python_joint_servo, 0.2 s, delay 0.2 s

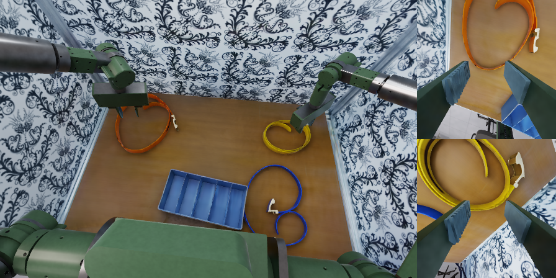R joints 25 64 -37 -80 109 78 6, 510 -388 129, 1 -19 -98, 62 -77 16, 51. L joints 133 -81 -120 -97 -135 57 -62, 444 301 220, 4 18 -98, 27 -95 -17, 51. Camera 65 -34 829, 44 4 -90, 10 -99 0
right.servo_j([0.432, 1.115, -0.651, -1.397, 1.903, 1.354, 0.105])
right.gripper.move(0.051)
left.servo_j([2.327, -1.418, -2.091, -1.692, -2.353, 1.001, -1.088])
left.gripper.move(0.051)

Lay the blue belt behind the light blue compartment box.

right.servo_j([0.496, 1.138, -0.713, -1.809, 1.770, 1.148, 0.003])
right.gripper.move(0.050)
left.gripper.move(0.050)
